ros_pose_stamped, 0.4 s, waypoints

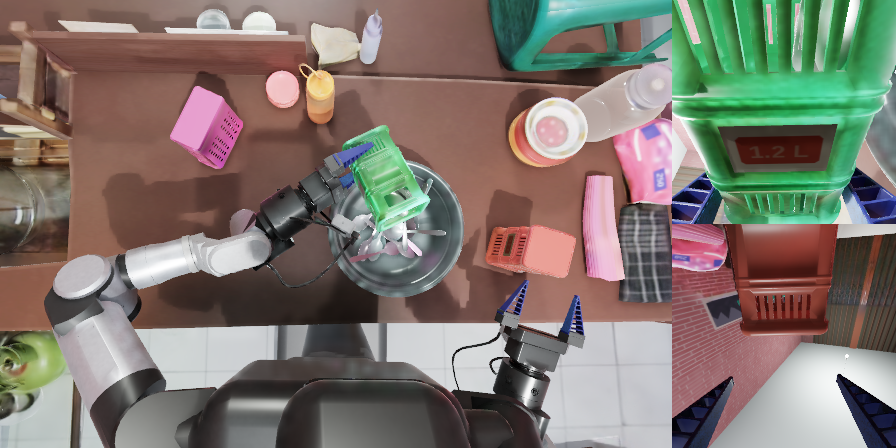R 178 -430 199, 96 -27 4, 27 96 0, 103. L 436 -62 214, 55 -84 0, -16 -10 -98, 91. Camera 266 13 863, 6 -2 -100, 2 -100 2
right_pose: {position: {x: 0.1785, y: -0.4304, z: 0.1994}, orientation: {x: 0.094, y: 0.688, z: -0.097, w: 0.713}}
right_gripper: {position: 0.1027}
left_pose: {position: {x: 0.4356, y: -0.0619, z: 0.2137}, orientation: {x: -0.264, y: 0.656, z: -0.694, w: 0.136}}
left_gripper: {position: 0.0906}

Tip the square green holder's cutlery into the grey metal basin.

right_pose: {position: {x: 0.1784, y: -0.4305, z: 0.1993}, orientation: {x: 0.094, y: 0.688, z: -0.097, w: 0.713}}
right_gripper: {position: 0.1034}
left_pose: {position: {x: 0.4334, y: -0.0644, z: 0.2134}, orientation: {x: -0.136, y: 0.695, z: -0.654, w: 0.266}}
left_gripper: {position: 0.0498}
